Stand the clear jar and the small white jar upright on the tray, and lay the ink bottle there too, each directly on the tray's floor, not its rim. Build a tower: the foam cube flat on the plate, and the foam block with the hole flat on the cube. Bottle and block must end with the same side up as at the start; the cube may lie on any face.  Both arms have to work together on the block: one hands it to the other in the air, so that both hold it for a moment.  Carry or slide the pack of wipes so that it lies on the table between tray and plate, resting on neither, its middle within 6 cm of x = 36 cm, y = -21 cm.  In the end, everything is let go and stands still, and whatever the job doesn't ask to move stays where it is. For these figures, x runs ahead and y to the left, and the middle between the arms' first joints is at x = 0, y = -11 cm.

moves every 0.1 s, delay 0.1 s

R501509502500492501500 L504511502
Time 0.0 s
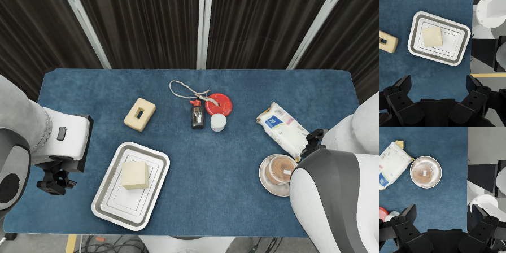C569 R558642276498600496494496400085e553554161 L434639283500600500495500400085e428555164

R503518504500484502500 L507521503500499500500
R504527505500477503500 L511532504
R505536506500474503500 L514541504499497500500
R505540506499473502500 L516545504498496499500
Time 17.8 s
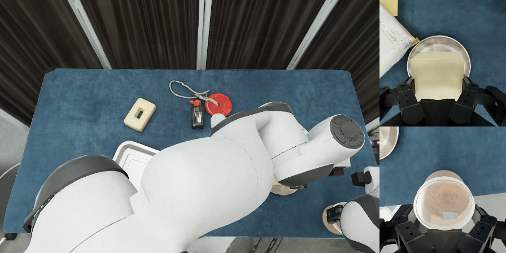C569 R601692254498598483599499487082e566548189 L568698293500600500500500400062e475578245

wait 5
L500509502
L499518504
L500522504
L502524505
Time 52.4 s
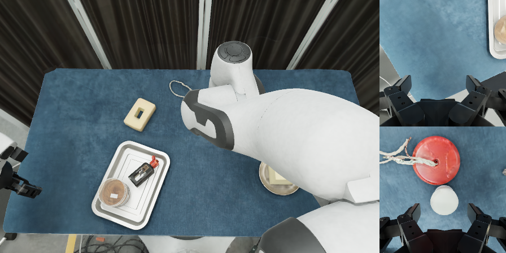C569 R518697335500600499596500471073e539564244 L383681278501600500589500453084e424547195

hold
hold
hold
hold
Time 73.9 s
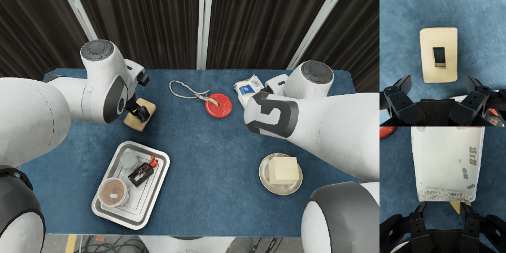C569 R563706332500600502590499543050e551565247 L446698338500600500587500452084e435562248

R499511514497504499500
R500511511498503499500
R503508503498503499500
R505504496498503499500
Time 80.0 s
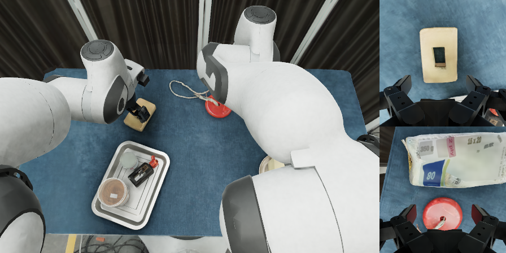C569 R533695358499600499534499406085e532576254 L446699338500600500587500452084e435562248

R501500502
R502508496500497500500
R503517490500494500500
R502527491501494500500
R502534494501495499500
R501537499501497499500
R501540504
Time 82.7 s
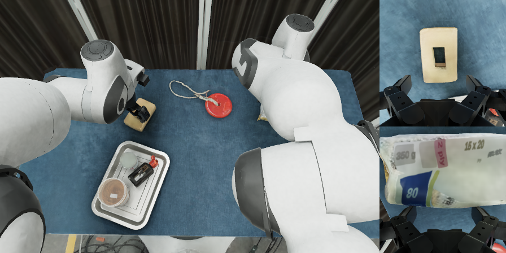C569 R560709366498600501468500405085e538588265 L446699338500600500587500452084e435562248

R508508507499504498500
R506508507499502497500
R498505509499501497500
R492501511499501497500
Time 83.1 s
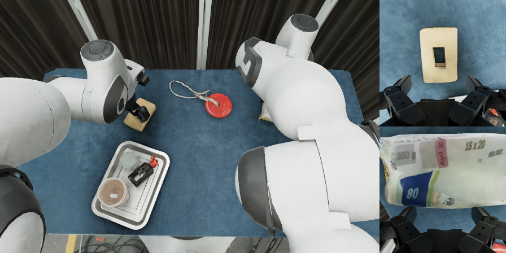C569 R562709367497600501464500407085e539588265 L446699338500600500587500452084e435562248

R493480512499501497500
R496460512499501497500
R506456513498498497500
R514457514498495496500
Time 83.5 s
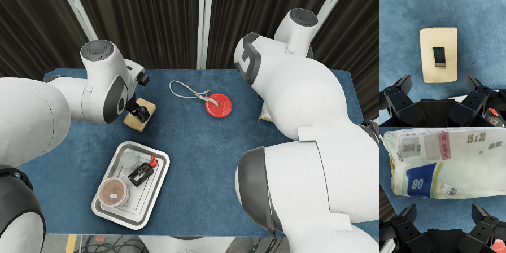C569 R560704369496600501464500407085e539588265 L446699338500600500588500452084e435562248

R518470513498488496500
R519485512499481496500
R518497511499476496500
R516503511498473497500
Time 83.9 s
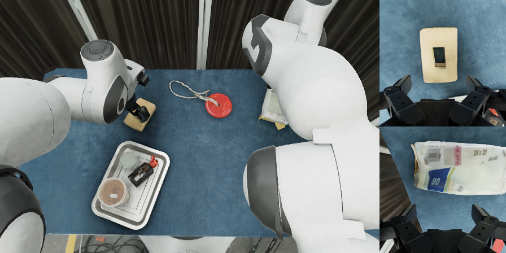C569 R564694372497600501474501403085e542585263 L446699338500600500588500452084e435562248

R515505512498472497500
R515505514498472497500
R516506516499472496500
R516507517499472496500
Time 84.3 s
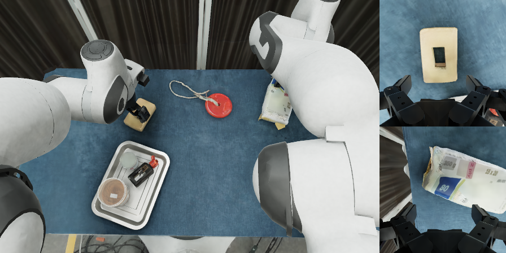C569 R568693374496600501500501400085e545585264 L446699338500600500588500452084e435562248

R515508517499472496500
R515508516498472496500
R515508516498472496500
R516507517498472496500
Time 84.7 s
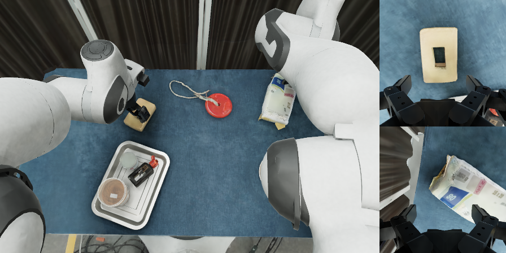C569 R572693377497600501530502404085e549588266 L446699338500600500588500452084e435562248

R516507517499471497465
R516508517499471497465
R516508516499472497466
R516508516498472496481
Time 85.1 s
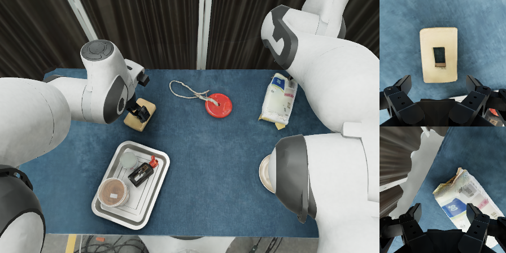C569 R575693379497600501551503414063e552590268 L446699338500600500588500452084e435562248

R516508516498472496495
R516508516499472496500
R512508514499480496500
R511509513499481496500
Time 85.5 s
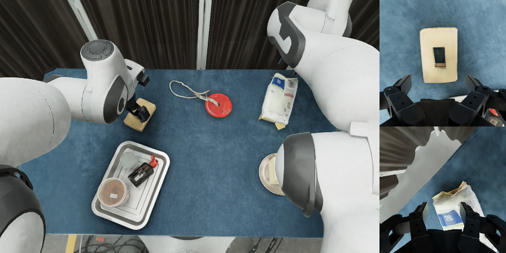C569 R579693382497600501572503430050e556594269 L446699338500600500588500452084e435562248

R510509511498482496500
R509508511498481497500e512523509
R510508512498481497500e513523509
R511508512499482497500
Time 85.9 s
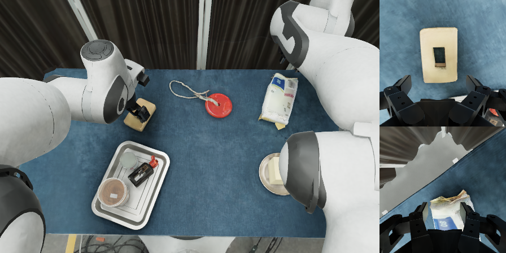C569 R581694384498600501582502443050e558596270 L446699338500600500588500452084e435562248

R513508512499482497500
R511508510499486497500
R507508508498490497500
R504509506498494497500
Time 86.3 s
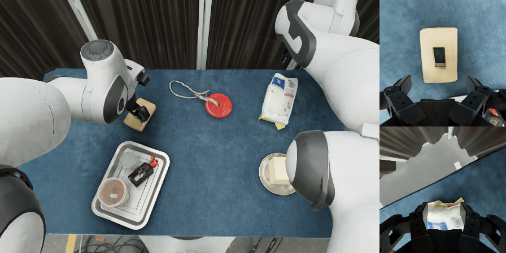C569 R584694385497600501590503456050e561598271 L446699338500600500588500452084e435562248

R502508505498496496500
R502508505498497496500
R502508504498497496500
R502507505499498497500
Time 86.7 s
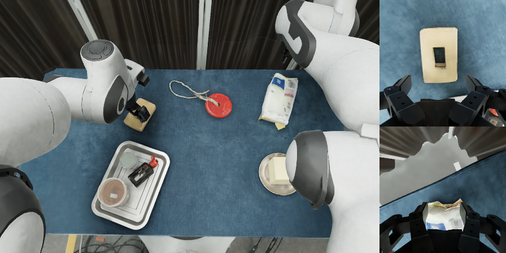C569 R584694385498600500591502458050e562600272 L446699338500600500588500452084e435562248

R501504506
R500500505
R500496503
R500494501
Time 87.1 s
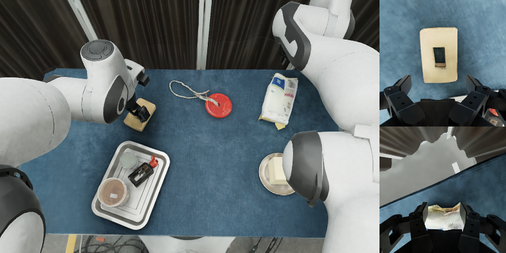C569 R585697387500600499592500460050e562603273 L446699338500600500588500452084e435562248

R500495500
R500497498
R501499497
R501500497
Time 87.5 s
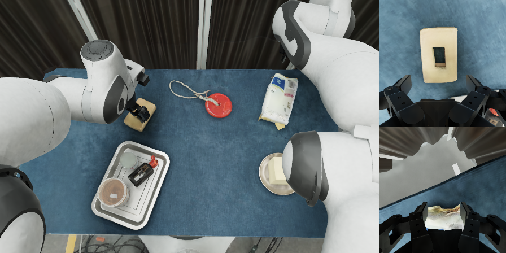C569 R585696387500600500592500460050e562604273 L446699338500600500588500452084e435562248

R501500497
R500500497
R499500497
R499500497
R499500498
R499499498
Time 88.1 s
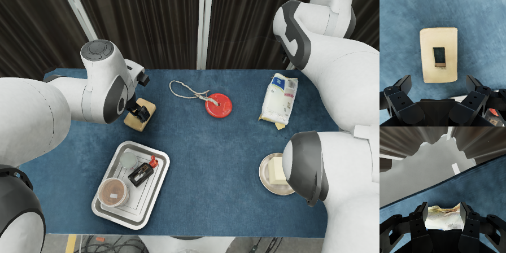C569 R585696387500600499592499460050e562604273 L446699338500600500588500452084e435562248

R499498499
R499498499
R499498500
hold
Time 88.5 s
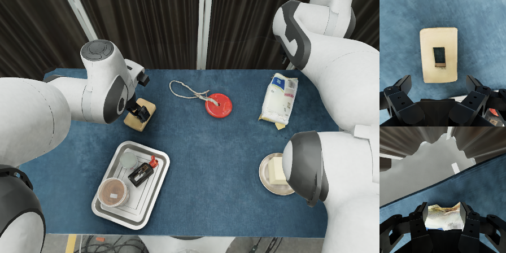C569 R585696387500600499592499460050e562603273 L446699338500600500588500452084e435562248

hold
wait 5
R500510506501497500500 L500509500500499500500
R500519510501495500500 L500518500500498500500
R500529510501495500500 L500526500
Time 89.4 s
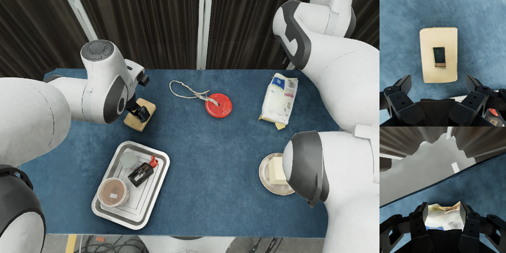C569 R585696386500600499591499460050e561603273 L446699338500600500588500452084e435563248

R500537510501495500500 L500531500500498500500
R501540511501495500500 L500533500
R501541511501495501500 L500532501
R498528504501495501500 L500521502
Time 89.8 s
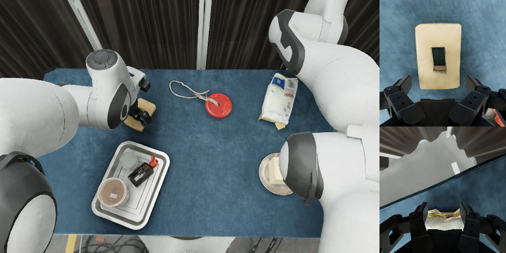C569 R584704386501600498592498461050e561607274 L446707338500600500588500453084e435566252

R496515497502496501500 L500511503
R496505489502498501500 L500503503
R495499481501500502500 L500498503
R495495471500505502500 L500497502
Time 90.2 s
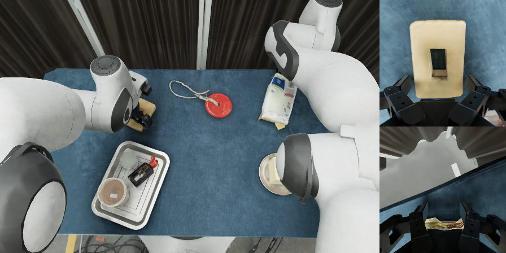C569 R584711385502600500592498461050e561608274 L446712338500600499588499453084e436569256

R496494465500509502500 L499498501
R496494460500513502500 L499498499500499500460
R494495456499515502500 L499499499500499500460
R492496454499516503500 L500499498500500500460
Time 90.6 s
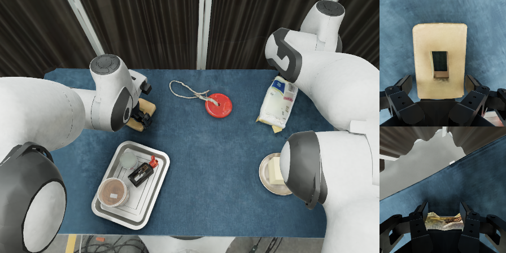C569 R585710379502600500589498454050e559599272 L446712339500600500589500454075e436569256

R490497455499517503500 L501499498500500500460
R488497456500517502500 L501499498500500500460
R486497457500516502500 L500499498500500500460
R484497458500516502500 L500499498500500500460
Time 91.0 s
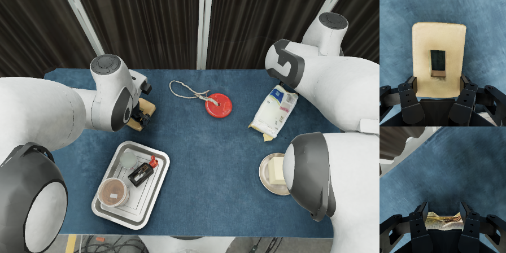C569 R584710367502600499580498440050e557589267 L446712339500600500589500454059e436569256

R482497458500516502500
R481497459500515502500
R481497461500515502500e493472480
R479497462500514502500e494474480 L500485499
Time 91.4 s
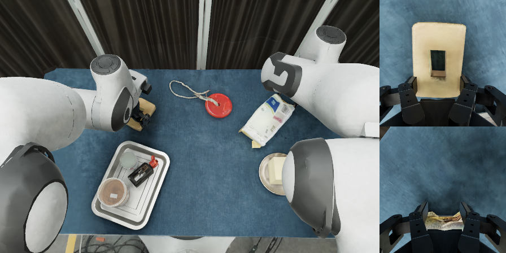C569 R580710356502600499570498428050e553582262 L446712339500600500589500454059e436569255

R477497464501514502500 L500472499
R474497466501511502500 L500473498
R471497467500510502500 L499478496
R468497470500507502500 L499487494
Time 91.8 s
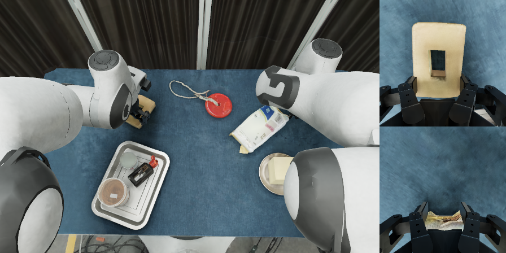C569 R575710347502600499559498420050e551575258 L446707340500600501589500454059e436567254

R468497472500505502500 L499495493
R467497476 L499499493
R467497478501500502500 L499500494
R465497480501497502500 L499499496
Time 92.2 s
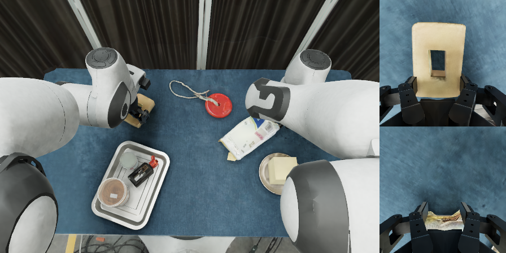C569 R567710339501600499556498417050e548571253 L446705339500600501589500454059e436565252

R464497481501495502500 L500498498
R463498483500493502500 L500497500
R462498484500491501500 L500497500
R462498484500489501500
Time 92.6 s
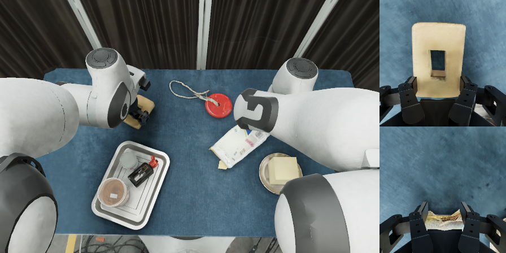C569 R558710334501600499560499420050e545568250 L446705338500600500589500454059e436565252

R463498484500487501500
R465498483500487501500 L500486500500505500490
R468497483500487501500 L500471500500510500490
R477497487500489501500 L500468500500511500490
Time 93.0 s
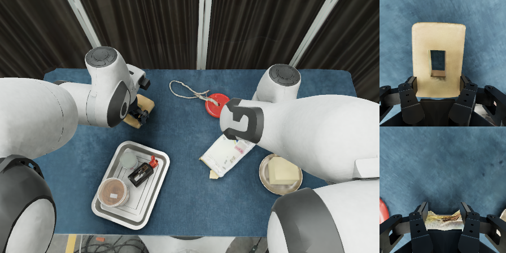C569 R547710329500600499567499425050e543566247 L446704338500600500588500453059e435564250

R477497485501489500500 L505461498501514500490
R476497483501489500500 L511459494501516500490
R473498479500488500500 L517468489500516500490
R470498476500488501500 L521477486500515500490
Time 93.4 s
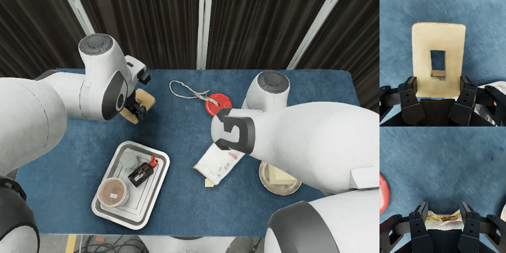C569 R541710325501600499572499431050e541564245 L448692338500600500582500443059e435560244

R470497475500489501500 L523487485500514500490
R472497475500489501500 L523495485500513501490
R477497477500491500500 L523498485500513501490
R480497479500492500500 L523499486501513501490
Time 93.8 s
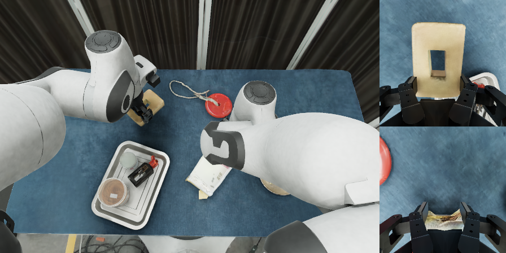C569 R532710318500600499577499437050e539562241 L455687333501600499575499434059e436557239

R486497485500494500500 L523498486501513501490
R490497490500496500500 L522496487501513501490
R494497495 L522495488502513501490
R496498499 L522495488502513501490
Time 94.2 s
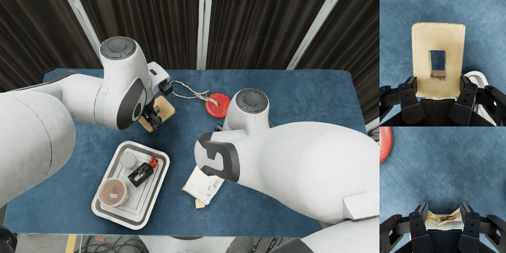C569 R529710313500600499580499440050e538561239 L463687329502600499567498426059e437556237

R501495505 L522495488502513502490
R504492511 L522496488502513502490
R504477511499501502500 L521496489502513502490
R504463510498504503500 L520496489502513502490
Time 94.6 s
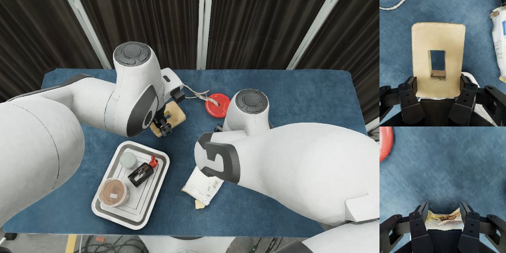C569 R529709313501600499580499441050e539560238 L471685324502600498560498420059e439555234

R504463509497504503500 L513497493502511502490
R503461507494510505500 L513497493502511502490
R502464504492515507500 L514496493502512502490
R502466501490519509500 L518496491502513502490
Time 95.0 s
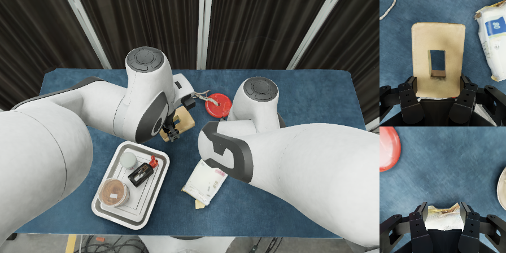C569 R530700314497600497577500436050e542557233 L477685321502600498553498415059e440554232

R503468501489521511500 L521495490502513502490
R505469498489522513500 L522495489502514502490
R506469496490522513500 L522495488502514502490
R508470494491522514535 L521495488502514502490
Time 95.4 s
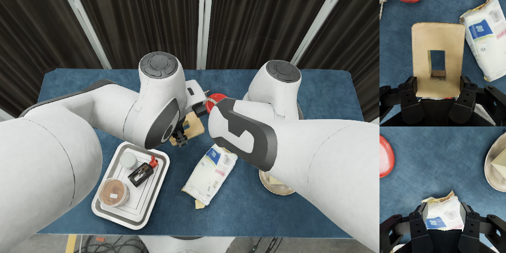C569 R531691312487598488563499422050e546554229 L485684317502600498544497410059e441553230

R509471491491523514535 L520495489502513503490
R509471489492523515534 L520495489502513503490
R510472487493523516522 L521495490502514502490
R510473485495522516511 L521495490502514502490
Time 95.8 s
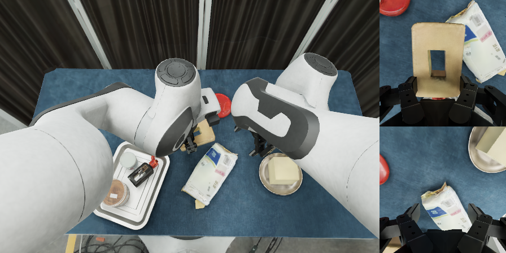C569 R535684309472595485543499410079e551552224 L492682312502600498534498406059e442553229

R510473483495522517500 L521495490502514502490
R510472483496522517500 L521495490502513502490
R509471483497522517500 L522494491502513502490
R509470484498522517500 L522494491502514502490
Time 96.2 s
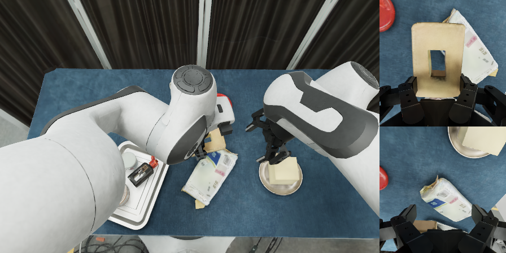C569 R540678305455589489523499403085e555550217 L500681307502600498524498403059e444553227

R509470484499522517500 L522494492502514502490
R505476489500516513500 L515495497502511502490
R501482494501510509500 L515495499503510502490
R496487500501505506500 L514495501503509502490
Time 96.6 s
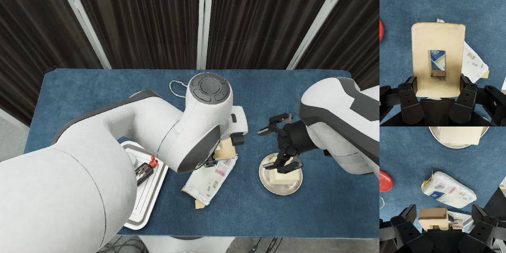C569 R544673300443582497504499400085e559548209 L506680303502600498515498401059e445552226

R493490503501502504500 L514495501502509502490
R494493505500502504500 L511496503502508502490
R494493506500501503500 L510496504502507502490
R495494505 L509497505502507502490
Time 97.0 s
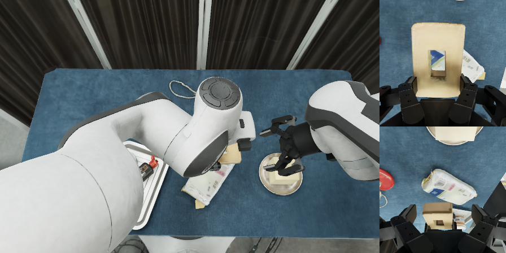C569 R543671299441581499501499400085e559547207 L510680300502600498509498400059e445552225

R497495505 L509497505502507501490
R499496505 L510497504502507501490
R501497504 L510497504502507501490
R502499502 L510497504502507501490
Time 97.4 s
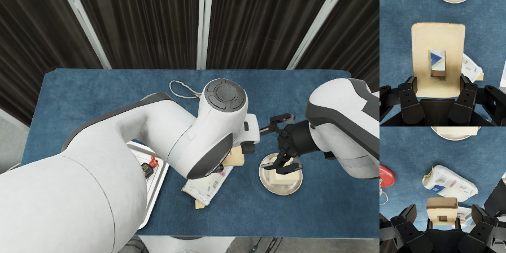C569 R542670300440580499501500400085e559547207 L512679299502600498506498400059e446552225

R502501501 L508497505502506502490
R502502500 L506498507502505502490
R501502499 L504498508502504502490
R500502499 L503498509502503501490
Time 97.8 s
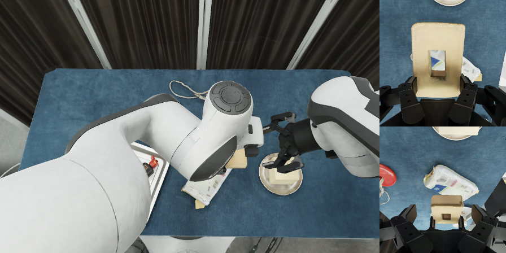C569 R542669300440580500500500400085e559547207 L513679298501600498503498400059e446552225

R500502500 L502499509502503501490
R500502500 L502499509502503501490
R500502500 L502499508502502501490
R501502500 L502501506
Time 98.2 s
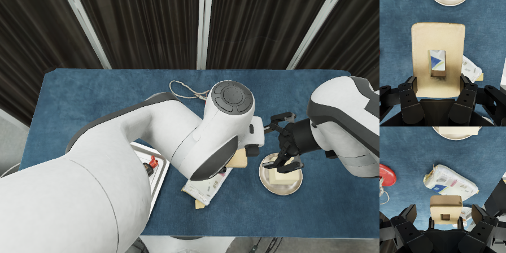C569 R542669300440580500501500400085e559547207 L514678299501600500501500400059e446552225

R501502500 L501502504
R501502500 L500504503
R501502500 L500504502
R501502500 L501504502
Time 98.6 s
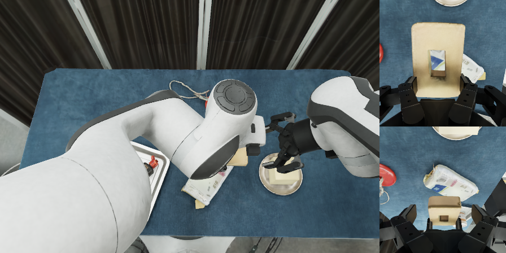C569 R542669300440580499501500400085e559547207 L514678300500600501500501400059e446552225

R501502500 L502503501
L502502500
hold
hold
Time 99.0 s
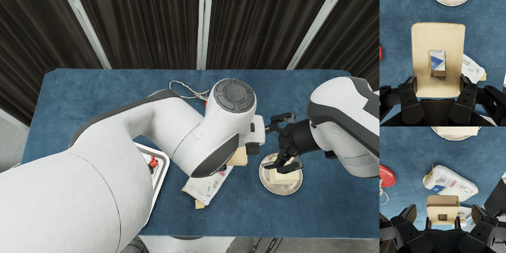C569 R542670300440580499501499400085e559547207 L514679300500600500500500400059e446553226

hold
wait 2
R492504501
R484508501
R476512502
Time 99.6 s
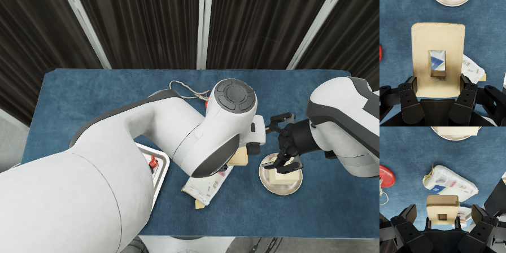C569 R542670300440580499501499400085e559548207 L514679300500600500501500400059e447553226

R471516502501501500500
R470518500
R474518498
R479516497
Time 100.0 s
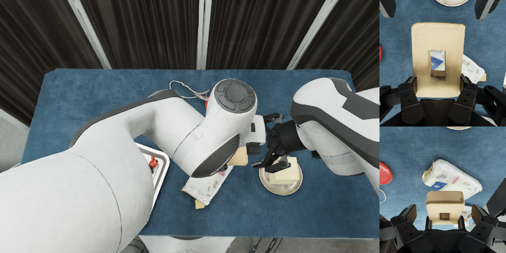C569 R535673301439579499500499400085e557548210 L514679300500600500501500400059e447553226

R486511498
R489508499
R490507499
R489507499
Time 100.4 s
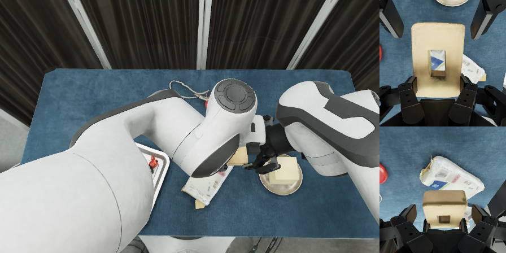C569 R531676301439580498500498400085e556548212 L514679300500600500501500400059e447553226

R488508498
R488509498
R488509497
R492508497
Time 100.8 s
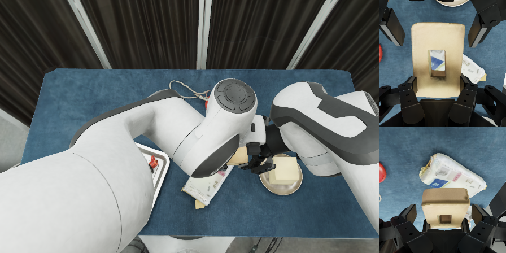C569 R528677301439579499499498400085e555548213 L514679300500600500501500400059e447553226

R494506497
R497504498
R497503498
R497503498503499500460
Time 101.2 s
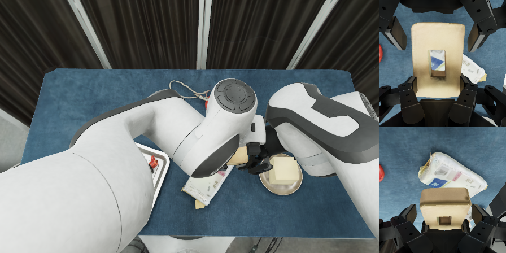C569 R527678301439580498499497400085e555549214 L514679301500600500501500400059e447553226

R497503498503499500460
R498503497502499500460
R499502498501500500460
R500500500501500500460
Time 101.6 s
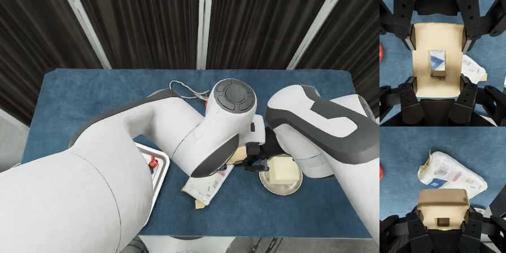C569 R526679300439579499500499400057e555549214 L514679301500600500501500400059e446553226

R501499501501500500460 L501498499
R501499501501500500460 L501498500
L501498500
L501498499
